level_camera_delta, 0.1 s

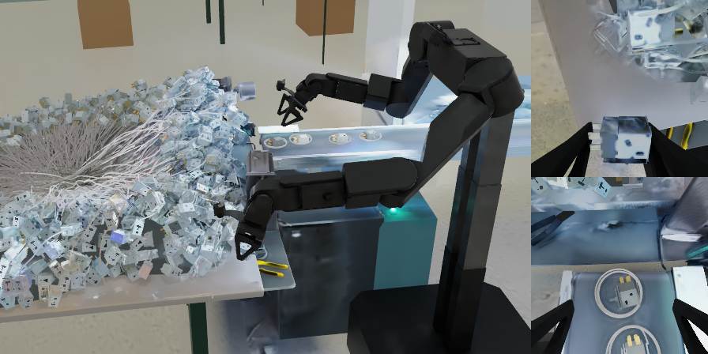R 62 960 2210, -66 75 -7, -12 -1 99, 99. L -58 957 1370, -33 94 -1, 10 5 99, 51. Camera 1031, 0 48 88, 100 0 0

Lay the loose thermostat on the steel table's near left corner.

R500500500500500500501 L501516492499499498479
